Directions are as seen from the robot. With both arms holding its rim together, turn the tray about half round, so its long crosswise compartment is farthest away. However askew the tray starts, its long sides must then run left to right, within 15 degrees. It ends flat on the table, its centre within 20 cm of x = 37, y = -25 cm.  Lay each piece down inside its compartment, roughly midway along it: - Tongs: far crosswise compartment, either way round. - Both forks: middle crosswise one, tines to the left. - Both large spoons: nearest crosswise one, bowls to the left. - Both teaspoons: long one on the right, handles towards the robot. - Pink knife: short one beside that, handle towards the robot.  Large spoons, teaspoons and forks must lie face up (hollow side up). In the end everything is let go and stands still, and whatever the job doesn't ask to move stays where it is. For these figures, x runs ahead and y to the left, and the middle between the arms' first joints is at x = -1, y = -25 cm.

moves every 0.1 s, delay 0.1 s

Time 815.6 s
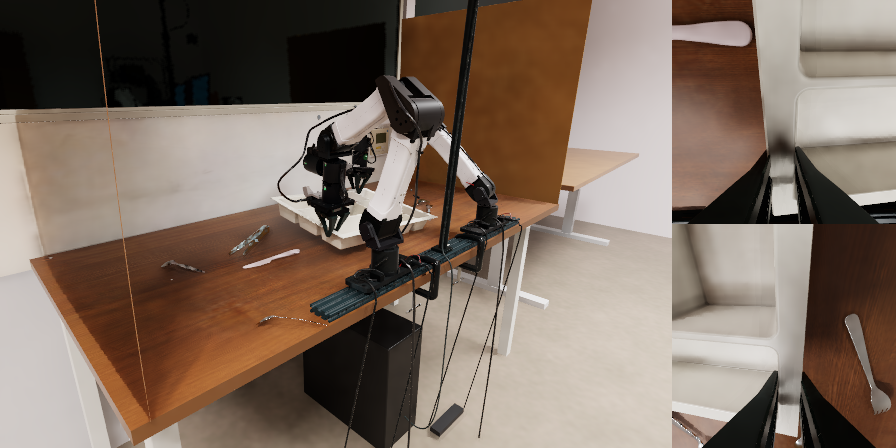C518 R517591606492599492432500573018 L496591494495600507573499568018

R491520496501493499500 L516512487499492502500
R493523498500495499500 L509512491499495502500
R495523500500497500500 L503512493499497503500
R497524501 L501511495499498503500
R498524500 L501511495499499503500
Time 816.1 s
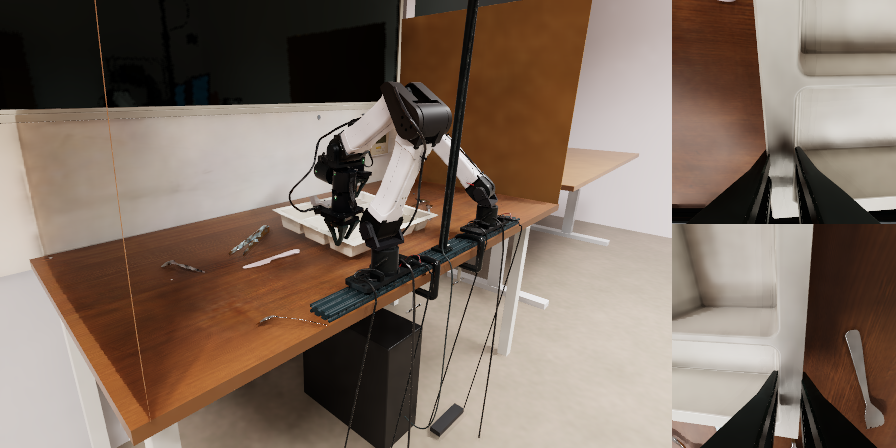C518 R515594605492599493427499569018 L501595492496600507568498573019

R499523500 L500511494498499503500
R500524500 L501511494498500503500
R500524499 L501511494497500503500
R500522499 L501509494497500502500
R501520499 L500506494497500502500
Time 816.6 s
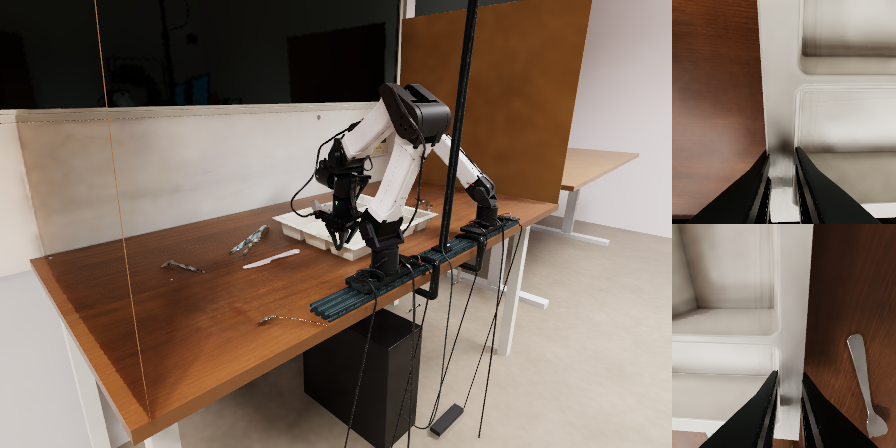C518 R514597605491599494427498568019 L501598492495600508567497574019

R501519499 L500505493497501502500
R501518499 L500505493497501502500
R501517499 L500505493497500502500
R501517499 L500505494497500502500
R501516499 L500505493497500502500
